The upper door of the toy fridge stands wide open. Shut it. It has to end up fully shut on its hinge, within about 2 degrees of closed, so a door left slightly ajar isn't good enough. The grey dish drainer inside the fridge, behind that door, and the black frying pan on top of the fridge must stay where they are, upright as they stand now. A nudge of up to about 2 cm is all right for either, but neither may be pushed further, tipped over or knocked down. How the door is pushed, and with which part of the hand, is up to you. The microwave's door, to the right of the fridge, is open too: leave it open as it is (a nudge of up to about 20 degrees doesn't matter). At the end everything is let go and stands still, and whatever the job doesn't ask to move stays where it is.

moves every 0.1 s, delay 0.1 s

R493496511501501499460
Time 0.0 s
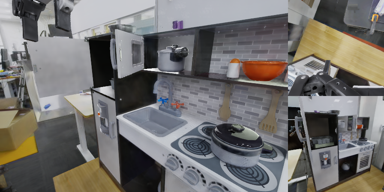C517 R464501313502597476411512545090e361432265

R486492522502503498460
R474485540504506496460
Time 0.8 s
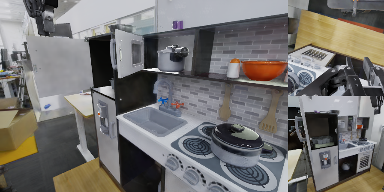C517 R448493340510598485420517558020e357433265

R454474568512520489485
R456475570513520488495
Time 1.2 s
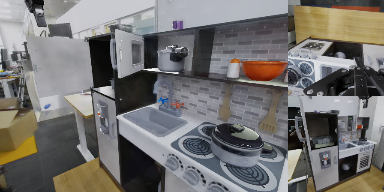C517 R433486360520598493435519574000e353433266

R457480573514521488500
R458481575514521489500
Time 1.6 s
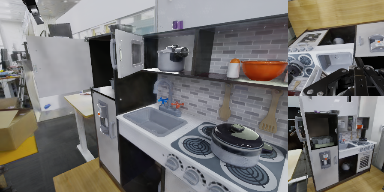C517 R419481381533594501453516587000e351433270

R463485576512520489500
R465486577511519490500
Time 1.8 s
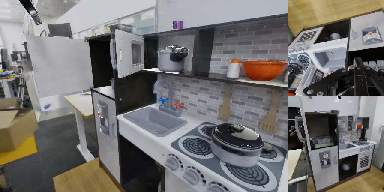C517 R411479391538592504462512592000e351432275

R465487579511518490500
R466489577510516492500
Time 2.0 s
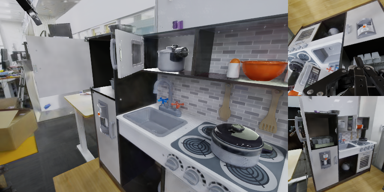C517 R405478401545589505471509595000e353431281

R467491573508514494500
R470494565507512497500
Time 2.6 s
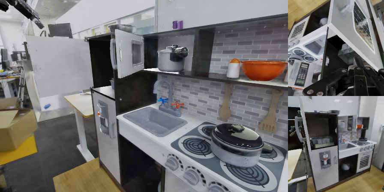C517 R390477427557582507486501599000e371430306

R485543532500503505500
R492547519500503504500
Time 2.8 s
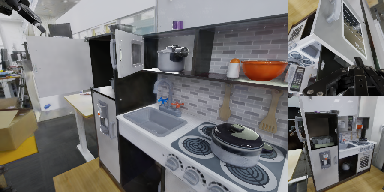C517 R387482433556583507487501599000e377432313

R496546509
R500538503
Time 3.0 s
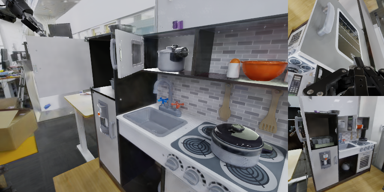C517 R386490436553584505488501599000e381434318

R504531499
R505518498
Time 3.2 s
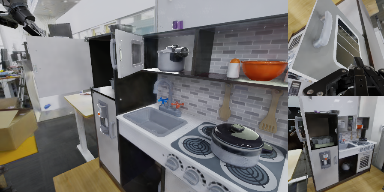C517 R385496436552585504489502599000e382434319

R506508499502500498500
R506500499502500498500
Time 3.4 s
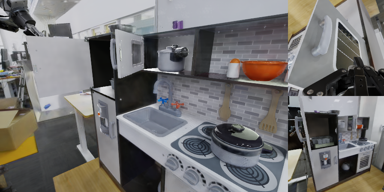C517 R385500436552585504488502599000e382434319

R506496499503501498500
R506496499503501498500
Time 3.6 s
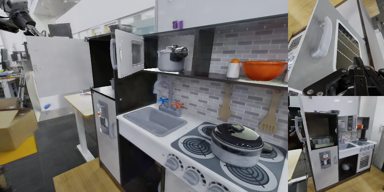C517 R385500436552585504488502599000e382434319

R506496499502501498500
R506497498
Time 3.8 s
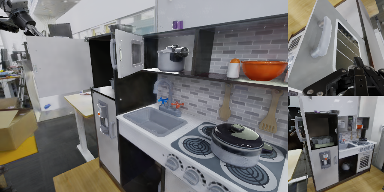C517 R385500436552585505489501599000e382434319

R504498499
R502499499
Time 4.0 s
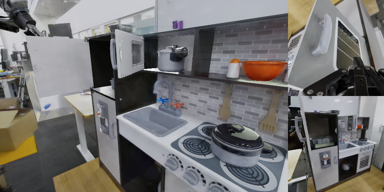C517 R386499436553585505489501599000e382434318

hold
hold
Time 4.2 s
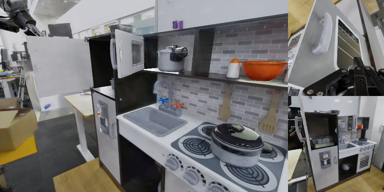C517 R386499436554584505489500599000e381434318

hold
hold
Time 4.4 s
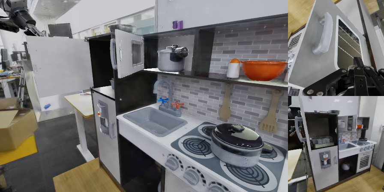C517 R386499436554584505489500599000e381434317

hold
R505500494
R510500486
R516500479500499500500
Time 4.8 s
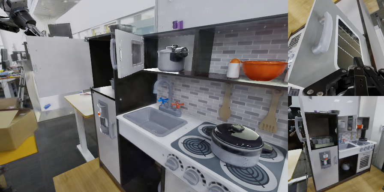C517 R387499436554584506489500599000e381433317

R519499473499497499500
R526497466499493497500
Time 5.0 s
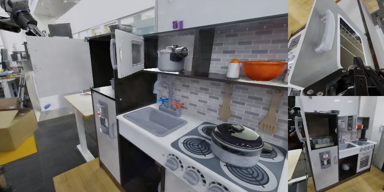C517 R390500434553584506490499600000e379432314

R533497461499490495500
R543496458499488492500
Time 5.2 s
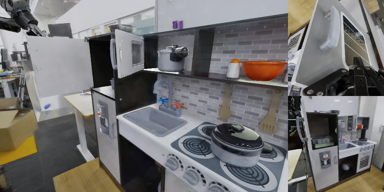C517 R393500431553585508487499599000e374430308

R551495455500487491500
R555495458500486490500
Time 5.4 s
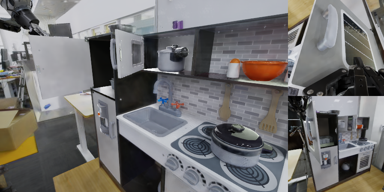C517 R399500426555583511482499598000e367429300

R556496462500485491500
R555497469500485492500
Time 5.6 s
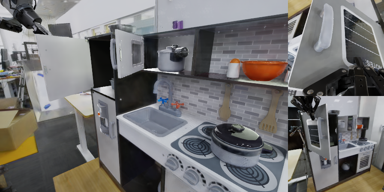C517 R409499421558580515476498597000e360429293

R553499476500484493500
R552501486500484494500
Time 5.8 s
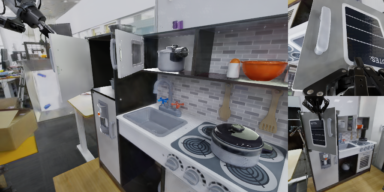C517 R418498417560577520470498595000e356430288

R553502494500484494500
R554502503500483493500
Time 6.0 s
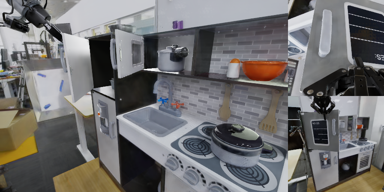C517 R427498415561575525464498593000e355430285

R555502510500483493500
R551503516499485494500
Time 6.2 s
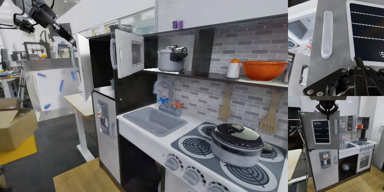C517 R436498414561572531458497590000e356430285

R546504522499486495500
R536505525499487496500
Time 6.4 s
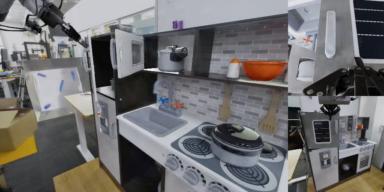C517 R444497415562570536452498588000e358430287

R529505526499489497500
R521503524498491498500
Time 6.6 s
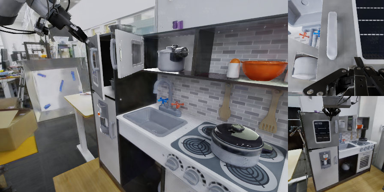C517 R450498416562568539448498585000e361429289

R515501523498492498500
R511500521498493498500
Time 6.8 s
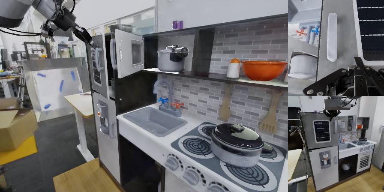C517 R453499418561568541446498584000e363429291

R509500518498494498500
R508500517498495499500
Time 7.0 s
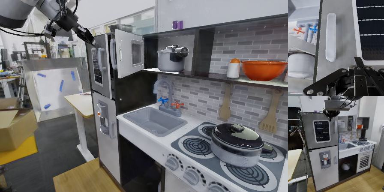C517 R454499419561567543444498583000e365428292

R508500516498496499500
R508500516497496499500
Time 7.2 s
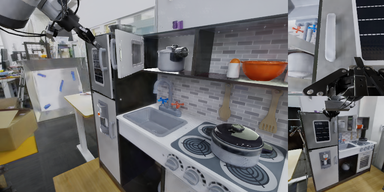C517 R455499420561567543443498582000e366428292

R508500516497496499500
R507501515497496499500
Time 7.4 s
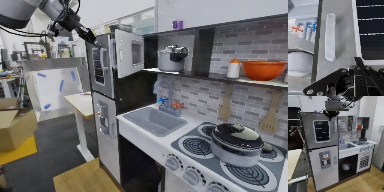C517 R456498421560567543443498582000e367428293

R505501513498497499500
R504501512498497499500
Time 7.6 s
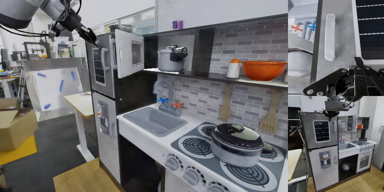C517 R456498421560567544443498582000e367428293

R503501511498497499500
R502501511498497500500
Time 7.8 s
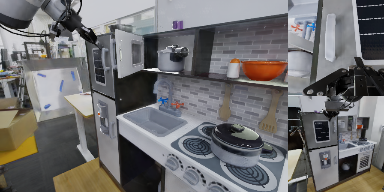C517 R457498422560567544443499582000e368428294

R502501511498498500500
R501501508
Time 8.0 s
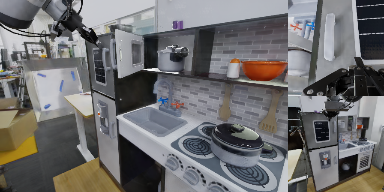C517 R457498422560567544442499581000e369428294

R501501508
R502501507
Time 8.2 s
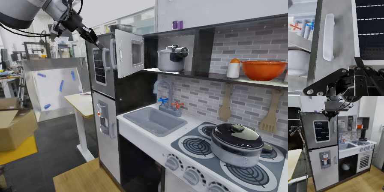C517 R457498423560567544441500581000e369428294

R496498501
R490495495
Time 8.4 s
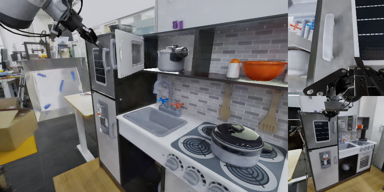C517 R456499423560567544441500581000e369428294

R479489485500499500540
R468484475500500501540
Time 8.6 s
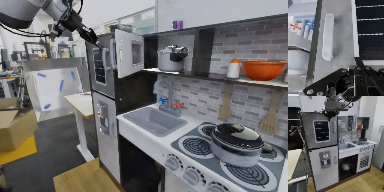C517 R456498423560567544441500580001e368428294

R459480463500500500540
R454479451499501500540
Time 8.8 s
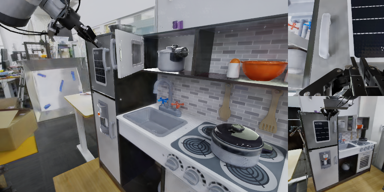C517 R453496423559567545439499579017e366428292

R455482447499502499540
R459484448499503500540
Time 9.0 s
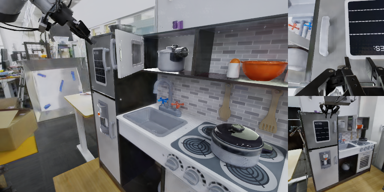C517 R447493419559567546439500579037e361429287

R468490454499503500540
R475495461499502501540
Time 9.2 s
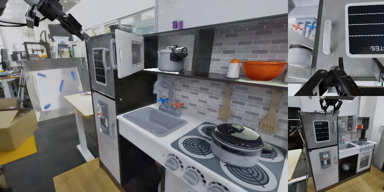C517 R441489415559566545439500579056e356430280

R485500470499502501529
R491504477499502502520
